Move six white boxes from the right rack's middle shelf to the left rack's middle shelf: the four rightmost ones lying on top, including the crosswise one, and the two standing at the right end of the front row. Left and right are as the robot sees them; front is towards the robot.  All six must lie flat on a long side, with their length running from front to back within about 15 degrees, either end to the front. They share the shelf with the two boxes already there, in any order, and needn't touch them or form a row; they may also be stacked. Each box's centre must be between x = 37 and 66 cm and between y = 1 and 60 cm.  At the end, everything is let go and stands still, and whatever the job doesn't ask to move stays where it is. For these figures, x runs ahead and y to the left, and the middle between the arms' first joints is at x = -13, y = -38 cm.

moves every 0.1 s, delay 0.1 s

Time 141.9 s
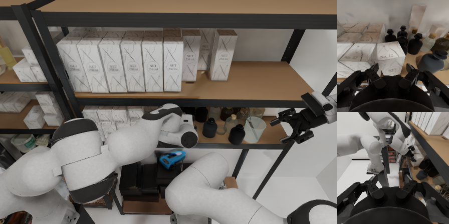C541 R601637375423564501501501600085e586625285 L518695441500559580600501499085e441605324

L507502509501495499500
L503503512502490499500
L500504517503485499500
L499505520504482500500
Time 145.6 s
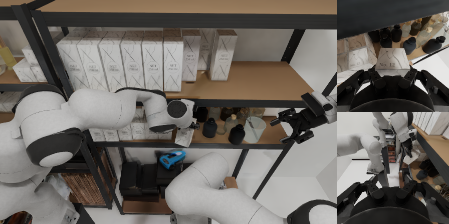C541 R601637375423564501501501600085e586625285 L521676424525585546589499454076e416580337

L445464446477529507490
L430465446479523508490
L417466449483513506490
L408468451485507503490
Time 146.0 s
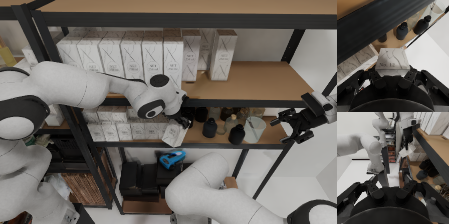C541 R601637375423564501501501600085e586625285 L506666416524595521576495436076e394571344

L402470456488500500490
L397473460491495499490
L395476464493489498490e379507477
L396478465494486497490e383517464
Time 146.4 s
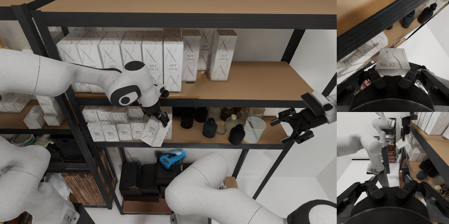C541 R601637375423564501501501600085e586625285 L483658411522597512579489440076e371567344

L396480468496482497490
L397482472497479497490
L398485475497476497490
L398487477498474497490
